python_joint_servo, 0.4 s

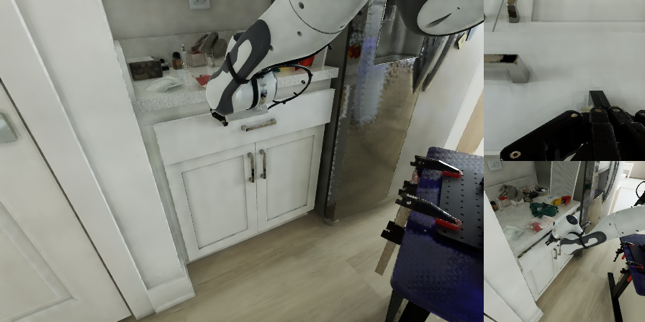R joints 45 69 -47 -89 59 165 1, 797 14 -118, 52 -25 -82, 44 90 1, 1. Camera 236 605 194, 55 -66 -51, -79 -61 -6
arm.servo_j([0.782, 1.203, -0.821, -1.548, 1.033, 2.883, 0.023])
arm.gripper.move(0.001)

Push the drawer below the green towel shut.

arm.servo_j([0.719, 1.290, -0.847, -1.403, 0.978, 2.806, 0.103])
arm.gripper.move(0.000)
